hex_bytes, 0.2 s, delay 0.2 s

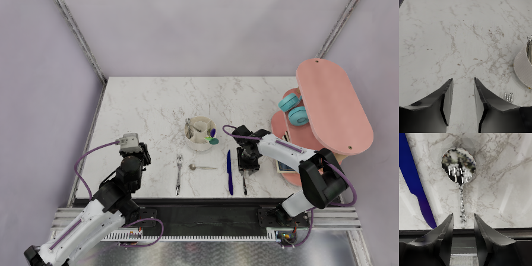R 193 911 328, 1 100 6, 100 -1 1, 29. L -231 760 377, -8 22 97, 99 -6 9, 27. Camera 956, -1 87 50, 100 1 0

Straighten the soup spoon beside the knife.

87B84A8197F981386F89D800800800800800800AFC
